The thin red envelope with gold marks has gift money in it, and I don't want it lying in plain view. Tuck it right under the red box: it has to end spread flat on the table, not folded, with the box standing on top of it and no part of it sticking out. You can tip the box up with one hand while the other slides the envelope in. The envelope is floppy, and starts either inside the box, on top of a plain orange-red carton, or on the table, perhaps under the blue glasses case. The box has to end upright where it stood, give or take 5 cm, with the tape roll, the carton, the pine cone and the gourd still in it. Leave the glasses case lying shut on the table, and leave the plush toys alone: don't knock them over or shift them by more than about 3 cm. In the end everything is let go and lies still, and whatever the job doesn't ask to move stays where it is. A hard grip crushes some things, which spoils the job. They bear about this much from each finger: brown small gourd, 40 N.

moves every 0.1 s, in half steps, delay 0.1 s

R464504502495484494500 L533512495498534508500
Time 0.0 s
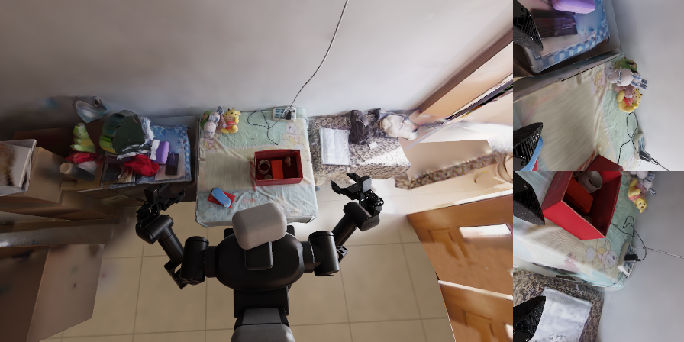C571 R605778334466559573590500543093e576771231 L387780323529559576594497466092e415767215

R427506501491470489500 L568526489493570515500
R389508502488456484500e558480476 L585542482490592520500
R372512501485448481500e578470484 L596546479487602523500e378430515
R365518497482442478500 L599548478487606523500e373418545
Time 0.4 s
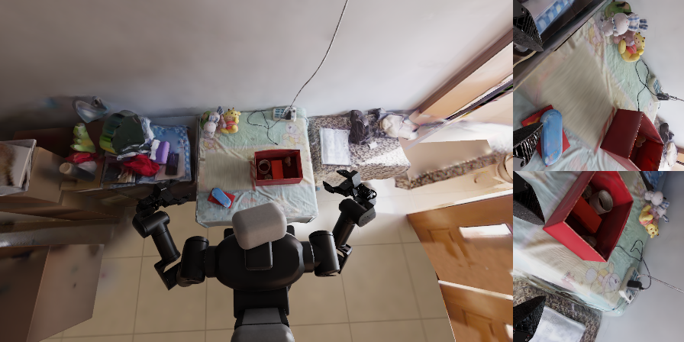C571 R586779334454568557575496566093e584768231 L405785321559567545557505418092e402760218

R363516498484442478500 L596550475486608525500
R361512502486444479500 L597558477488610526500
R361510502486444479500e579446589 L600562482491610524500e454446638
R363514502484444478500e572436612 L597576484499606523500e492470638
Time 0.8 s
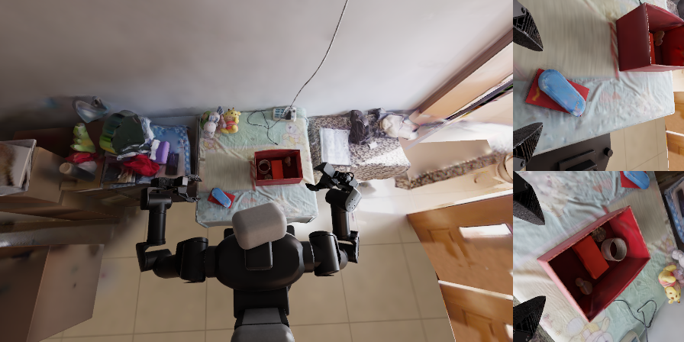C571 R562782334448579532547495588093e595762239 L422794316563578497491504400092e387750232

R372520501484442476500 L591586482506606523500
R368526502490452478481 L576572485505582516500
R370528507496464478481e471468617 L562550494503558509500
R372532501498468480465e459470607 L528526498503528505500e506486542
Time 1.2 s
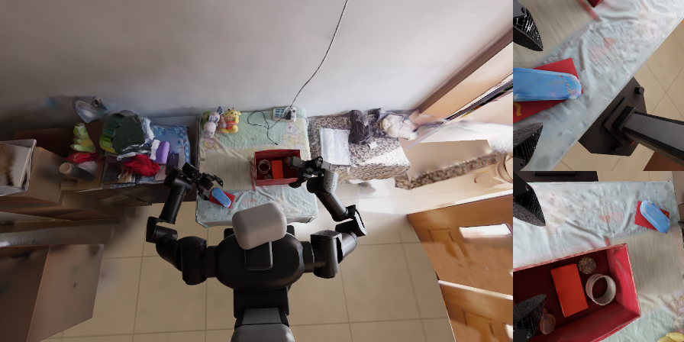C571 R536787335455589507514499599085e600753262 L438809313538586466432501427092e391749254

R384534502500470481473 L511508499499508502500
R411528502498478485474 L492502498
R435522501499486489485
R472510504500494494492e489482530 Le483478507
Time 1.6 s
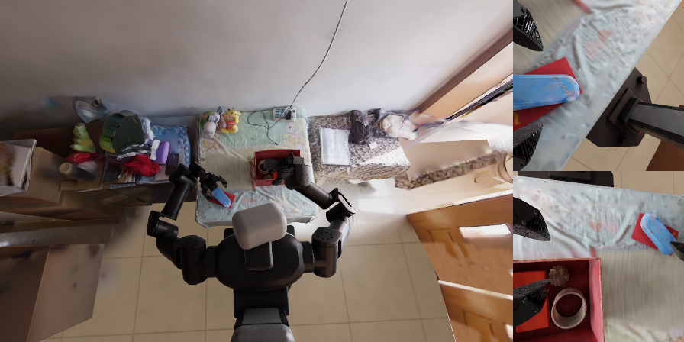C571 R514793335466594499496500600048e590749278 L441811313534587463427500432092e391747259

R490504499e504484516 Le483478507
R505498506 L492500498
hold
hold
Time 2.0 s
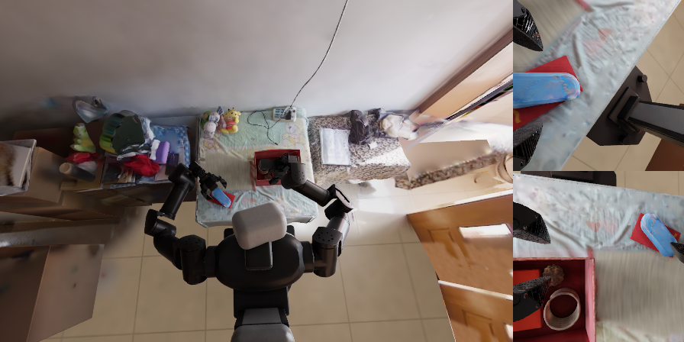C571 R513794335466594498494500600046e589748281 L440811313534587463426500433092e390745259

hold
hold
hold
hold
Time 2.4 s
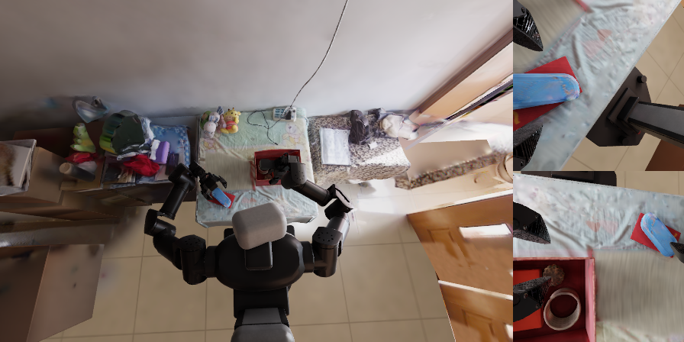C571 R513794335466594498494500600046e589748282 L441811313534587463426500432092e390745259

hold
hold
L496532499500496500500
L494564498500492500500
L494580492498492501500
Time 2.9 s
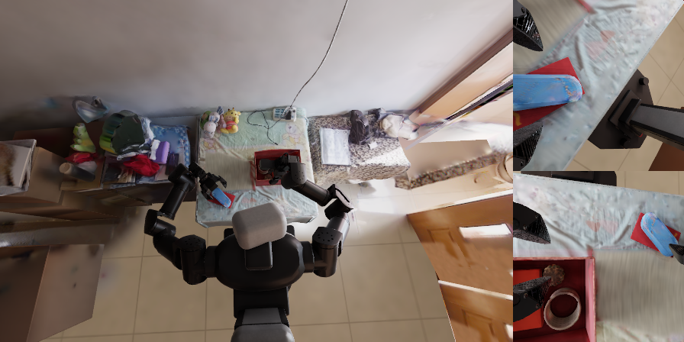C571 R513794335466594498495500600046e589748282 L440817314535587465428501430092e390745260

L496578493e510504509
L500566494498498499495e508500515
L495554494498500501495
L499530498500500500495
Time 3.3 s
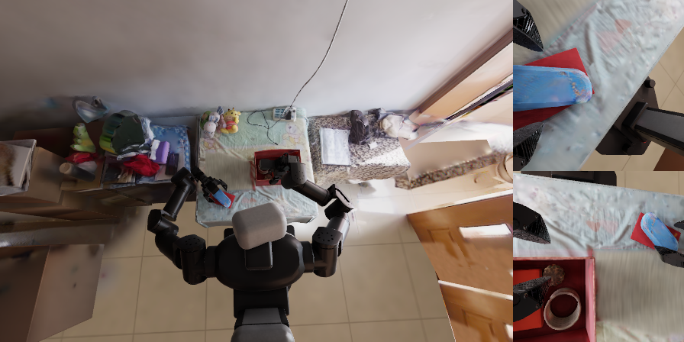C571 R513794335466594498495500600046e589748282 L439830313536587465430500429090e392747261

L502510499500500500490
L502500501500500500490
L500500500500500500490
L500500500500500500490
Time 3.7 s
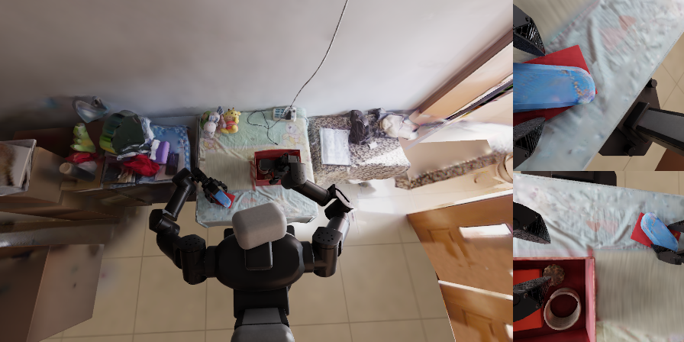C571 R513794335466594498495500600046e589748282 L439832313536587465430500428079e393747261

L500500500500500500490
L500500500500500500490
L500500500500500500490
L500500500500500500490
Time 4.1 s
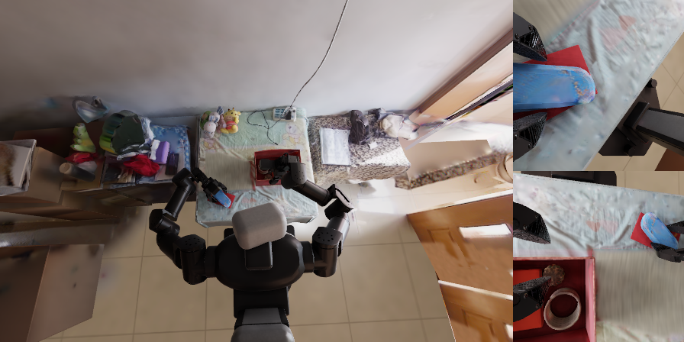C571 R513794335466594498495500600046e589748282 L439831313536587465430500428067e393747261

L500500500500500500490
L500500500500500500490
L501500498500500500490
L501500498500500500495
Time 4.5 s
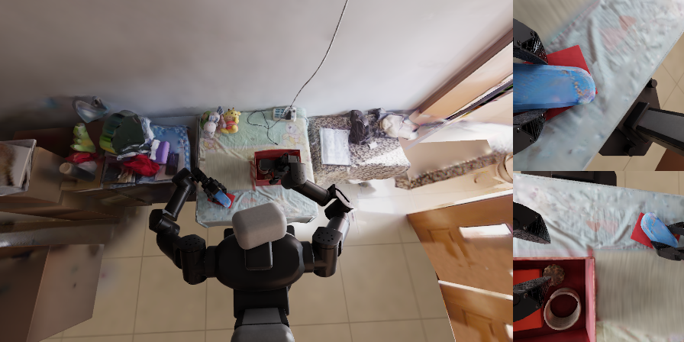C571 R513794335466594498495500600046e589748282 L439831313536587465430500428060e393747261

L500502500500500500495
L500502500500500500495
L498500499500500500505
hold
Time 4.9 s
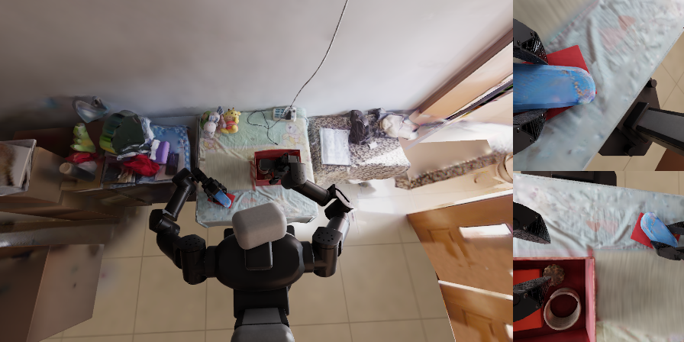C571 R513794335466594498495500600046e589748282 L440831313536587465430501429060e393747261

hold
L507472498
L516444496
L562450490502476499500
L599472478502452499500
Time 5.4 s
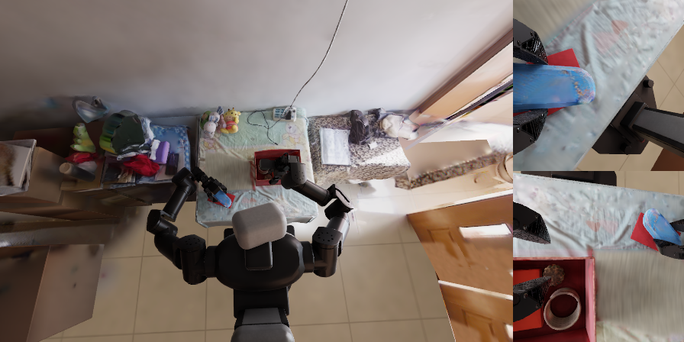C571 R513794335466594498495500600046e589748282 L444824313538587469437500422060e390747257

L620490457499450498500
L624494458499450498500
L629494462501450498500
L634494459501452496500
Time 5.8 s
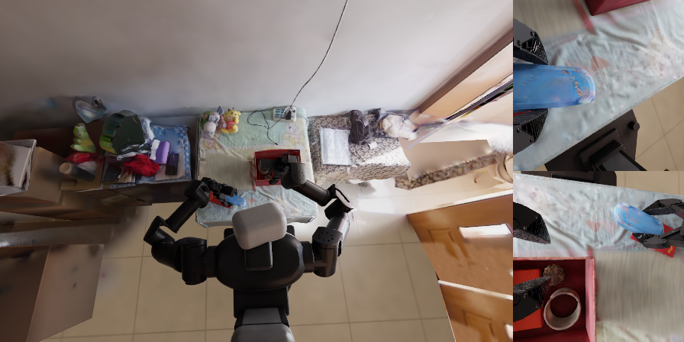C571 R513794335466594498495500600046e589748282 L467824307546588487473500404060e391752246

L634494457500452494500
L630496456499452496500
L603512464499466496500
L578526471498480493500
